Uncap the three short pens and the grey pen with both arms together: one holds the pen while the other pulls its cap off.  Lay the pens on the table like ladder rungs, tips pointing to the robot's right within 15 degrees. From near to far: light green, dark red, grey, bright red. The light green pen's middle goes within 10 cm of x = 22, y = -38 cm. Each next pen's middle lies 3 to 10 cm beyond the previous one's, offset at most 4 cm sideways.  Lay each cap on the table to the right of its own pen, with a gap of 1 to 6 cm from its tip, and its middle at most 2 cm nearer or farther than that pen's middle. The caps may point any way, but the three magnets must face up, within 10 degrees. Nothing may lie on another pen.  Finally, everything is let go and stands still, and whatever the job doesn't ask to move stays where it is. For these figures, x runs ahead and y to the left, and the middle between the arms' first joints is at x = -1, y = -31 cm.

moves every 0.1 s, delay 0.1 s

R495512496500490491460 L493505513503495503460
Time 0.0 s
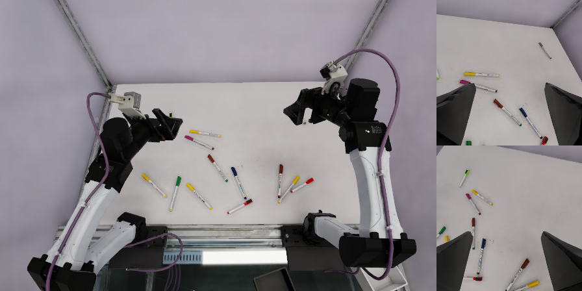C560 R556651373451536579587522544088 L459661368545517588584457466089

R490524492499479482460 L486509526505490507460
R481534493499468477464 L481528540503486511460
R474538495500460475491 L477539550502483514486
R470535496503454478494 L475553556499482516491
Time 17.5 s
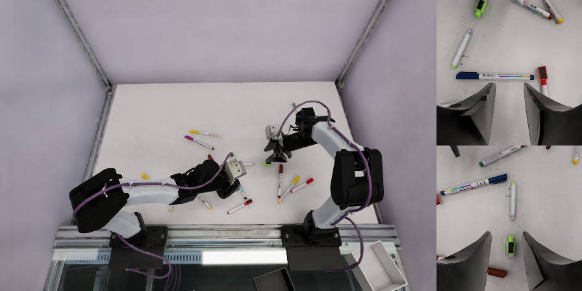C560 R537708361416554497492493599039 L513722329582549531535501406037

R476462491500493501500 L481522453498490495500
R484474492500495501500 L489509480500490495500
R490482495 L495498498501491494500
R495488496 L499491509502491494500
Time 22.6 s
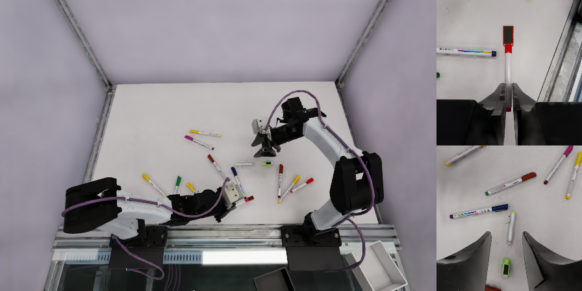C560 R525701359415552492486492599039 L511726320580555526531500405008

R493517499 L492472572499522505493
R495516500501502499500 L492476575499518501493
R497515499501502498500 L490491557498515501493
R499515497500501498500 L489498545497511500493
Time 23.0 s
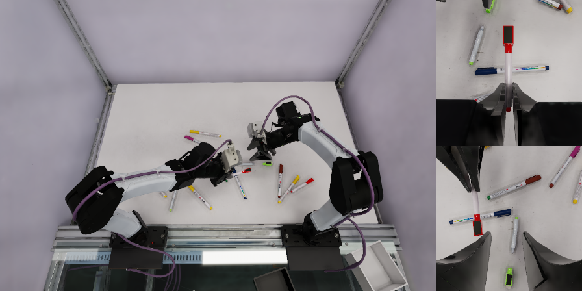C560 R522705358415552491486493599040 L509717349580556521524502403008

R501513497500501497500 L494498521497510499493
R502510499500502497500 L498495505498509498493
R503509500500502497500 L501494495499508498493
R504509500500502497500 L501495493499507498493
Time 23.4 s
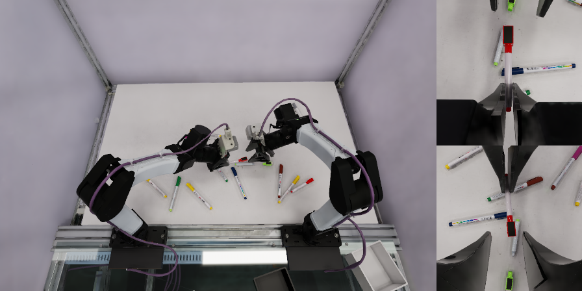C560 R521705358415551491485493599040 L507718356580557517521500402008

R505510499499502497500 L501494495500505498493
R505510499499502497500 L500494496500504498493
R504508500500502497500 L500495497500503499493
R504505501 L500495499
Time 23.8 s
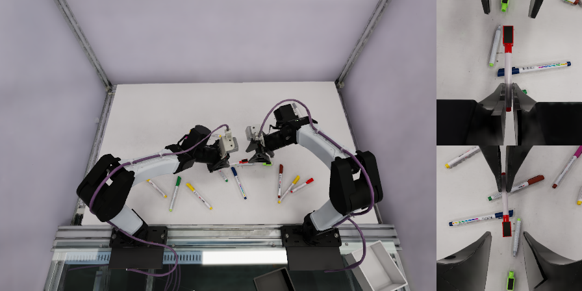C560 R522707357415552491486494599040 L507718354581557513517499401008

R502502502 L500495501
L500495502
L499496502
L499497501
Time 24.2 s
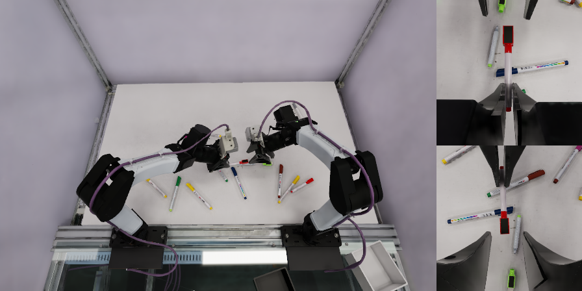C560 R522708358416554492487493599039 L507717354582556512516498401008

R500498499 L500497501
R500498499 L500497500
R500498499 L500498500
R500498499
R500498499
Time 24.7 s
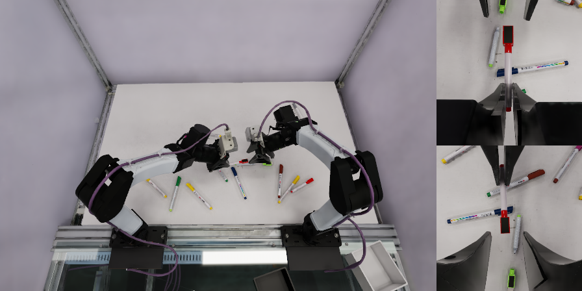C560 R522708358416554492487494599040 L507716354582556513516499401008

hold
hold
hold
hold
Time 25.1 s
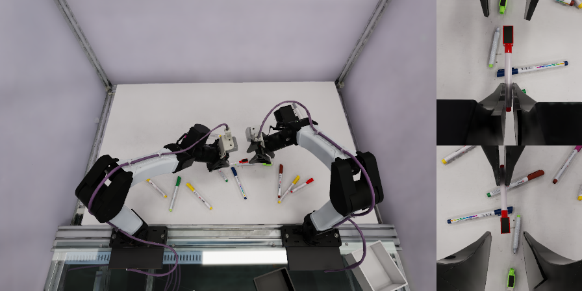C560 R522708357416554492487493599040 L507716354582556513516499401008

hold
R496505499498498499500
R492509499498497498500
R489514498496496498500
R487519499494496497500
R490518501495497497500
R492514504496498498500
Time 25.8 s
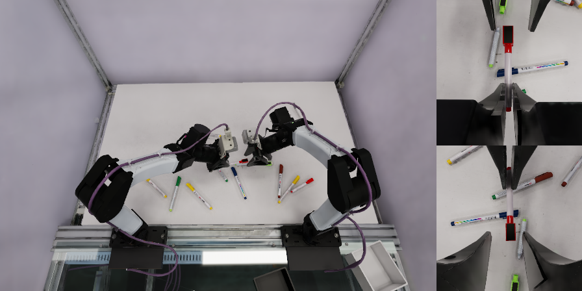C560 R519712355418555486482499598040 L507716354582556513516499401008

R494506506
R496503507
R496501508
R496500508
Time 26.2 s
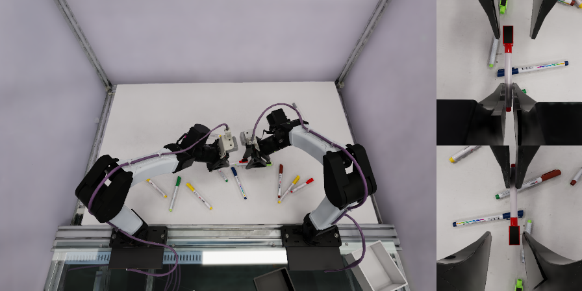C560 R519714355418555485482501598040 L507716355582556513516499401008

R496500508
R496500508
R497501506
R498501503
hold
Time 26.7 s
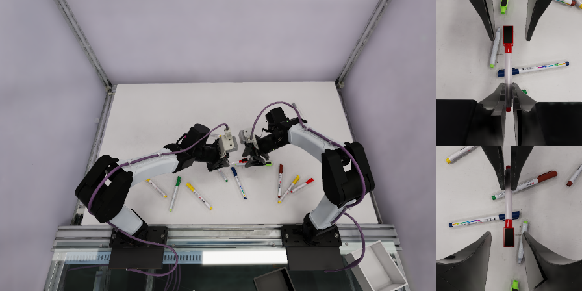C560 R518714356418555484482500598040 L507716355582556513516500401008

hold
hold
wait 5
R500500500500500500460
R499500501500500500460
